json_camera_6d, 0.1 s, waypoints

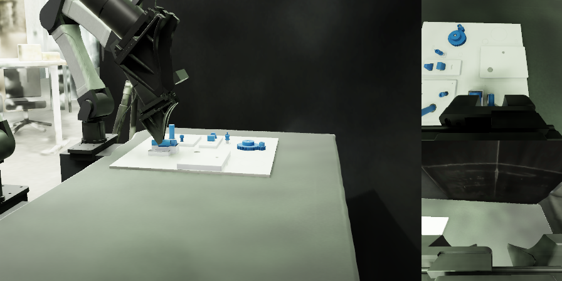R -80 -87 810, 74 67 3, -14 21 -97, 73. L -133 -4 1279, 51 85 9, -18 21 -96, 12. Camera 333, 0 -97 -22
{"right": {"position": [-0.080, -0.087, 0.810], "rotation": [0.654, -0.714, -0.251, -0.145, 0.207, -0.968], "gripper": 0.073}, "left": {"position": [-0.133, -0.004, 1.279], "rotation": [0.841, -0.476, -0.259, -0.179, 0.207, -0.962], "gripper": 0.012}}

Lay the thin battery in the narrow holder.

{"right": {"position": [-0.080, -0.086, 0.810], "rotation": [0.655, -0.712, -0.252, -0.145, 0.209, -0.967], "gripper": 0.073}, "left": {"position": [-0.135, 0.000, 1.281], "rotation": [0.842, -0.471, -0.263, -0.184, 0.208, -0.961], "gripper": 0.000}}
